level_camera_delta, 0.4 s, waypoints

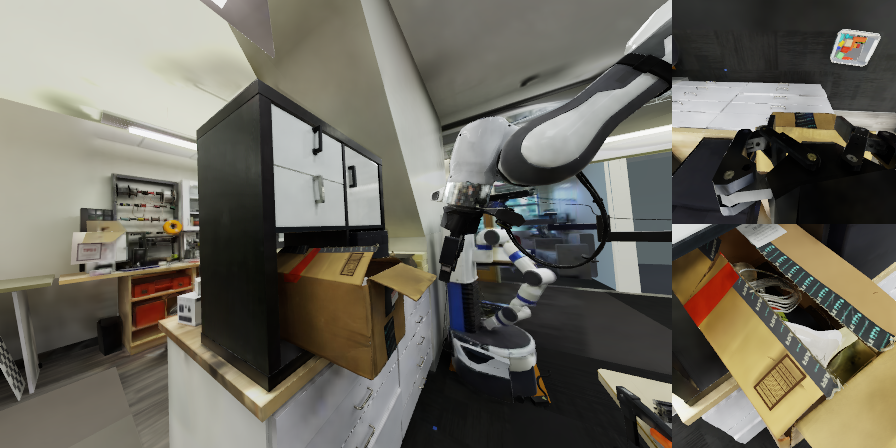R 261 120 479, -16 96 22, -61 8 -78, 88. Camera 373, 0 -4 100, 100 5 0

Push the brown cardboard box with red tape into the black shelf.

R472484501508493525500
